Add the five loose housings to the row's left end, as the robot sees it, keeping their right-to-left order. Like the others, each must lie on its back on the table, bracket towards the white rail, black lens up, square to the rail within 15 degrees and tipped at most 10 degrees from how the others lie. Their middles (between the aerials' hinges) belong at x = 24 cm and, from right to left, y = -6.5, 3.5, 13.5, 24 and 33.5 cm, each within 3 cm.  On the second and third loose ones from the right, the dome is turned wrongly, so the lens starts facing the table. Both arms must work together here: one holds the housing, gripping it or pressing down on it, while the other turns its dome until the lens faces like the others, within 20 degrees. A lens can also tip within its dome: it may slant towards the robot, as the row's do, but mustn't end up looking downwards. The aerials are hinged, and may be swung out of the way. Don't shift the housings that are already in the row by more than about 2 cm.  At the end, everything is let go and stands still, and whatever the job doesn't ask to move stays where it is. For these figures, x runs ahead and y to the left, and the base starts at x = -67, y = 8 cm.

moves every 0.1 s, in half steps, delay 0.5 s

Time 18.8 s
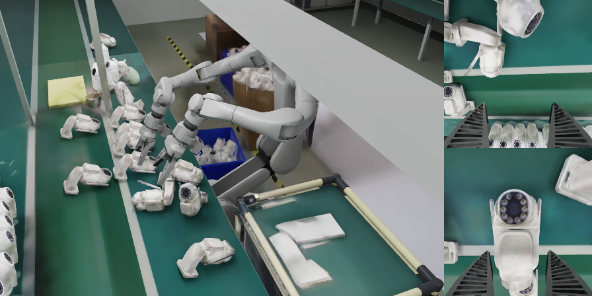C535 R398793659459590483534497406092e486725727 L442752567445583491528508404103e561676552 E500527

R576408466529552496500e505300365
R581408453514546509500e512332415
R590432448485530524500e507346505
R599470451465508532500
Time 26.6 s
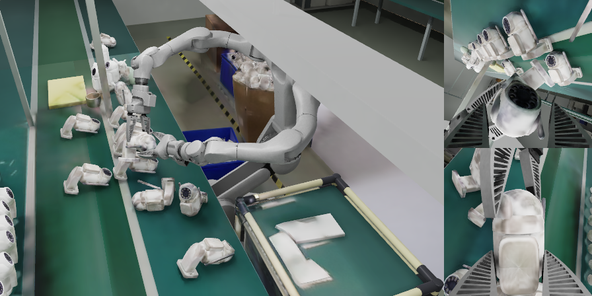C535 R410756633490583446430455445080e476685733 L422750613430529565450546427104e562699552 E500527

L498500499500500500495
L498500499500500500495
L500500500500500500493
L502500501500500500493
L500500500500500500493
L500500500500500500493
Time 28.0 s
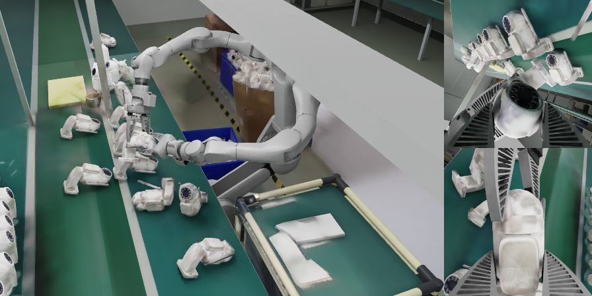C535 R410756633490583446430455445080e476685733 L421750614430528566450546427082e562699552 E500527

L500500504513496488507
L500500504526490475500
L503500503546482457500
L502500505560480446500
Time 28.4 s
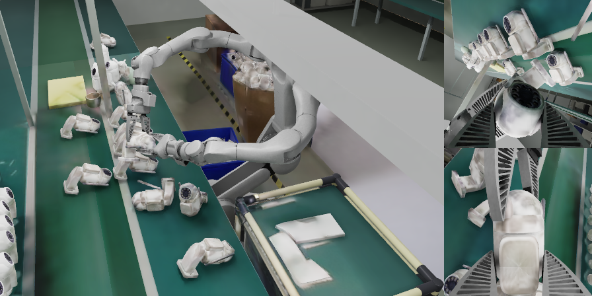C535 R410756633489583446430455445080e476685733 L421750614430528566450546427078e562699552 E500527

L502500505566480443500
L500498504564476442500
L500498504560472441500
L502498505560472441500
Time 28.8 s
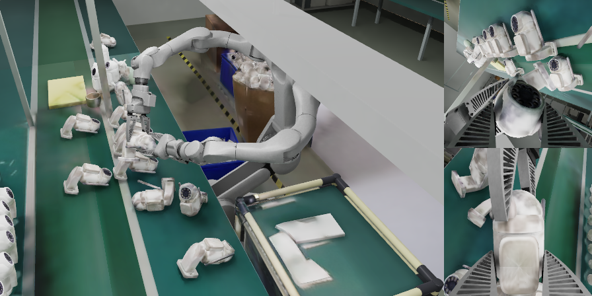C535 R410756633490583446430455445080e476685733 L422751614430528566460561431078e561699552 E500527

L503500503551480455500
L501500503540486468500
L499500502519492483530
L499500504504498495530
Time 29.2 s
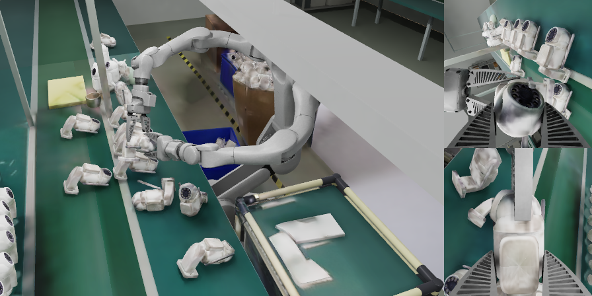C535 R410756633490583446430455445080e476685733 L423751615430528566503593464078e559701553 E500527

L500496506501500498519
L500496504
L500492504
L500494504
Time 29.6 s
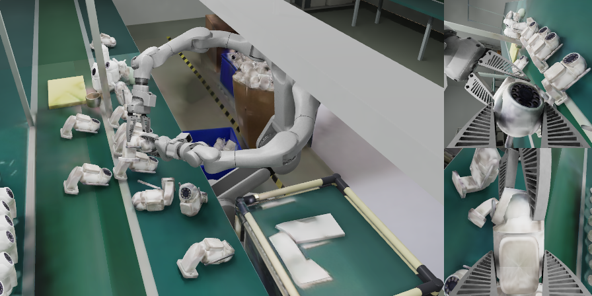C535 R410756633490583446430455445080e476685733 L424751616429528565534594497084e559703554 E500527

L500494504
L500496504487506512500
L499498502474512525500
L501496503455522541500
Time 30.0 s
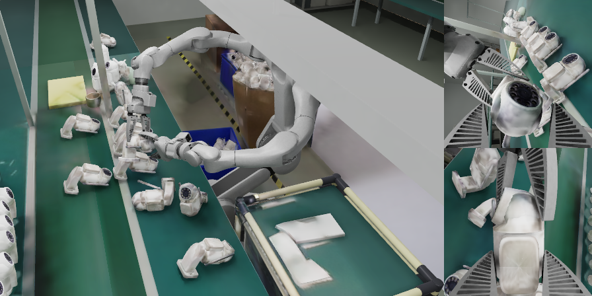C535 R410756633490583446430455445080e476685733 L424752616429529564536593497106e559703554 E500527

L499494502444528554500
L500490504440530559500e505500498
L500490504438528558500e510502495
L505498510439530556500
